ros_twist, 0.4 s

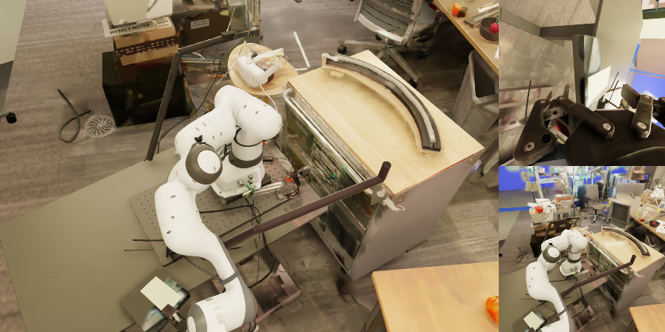R 387 -488 -88, -72 -23 -66, -62 -23 75, 87. Camera 895 -504 1239, -54 31 -78, 50 87 0

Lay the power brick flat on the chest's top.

twist: {linear: {x: -0.095, y: -0.012, z: -0.079}, angular: {x: -0.10, y: 0.29, z: 0.10}}
gripper: {position: 0.087}
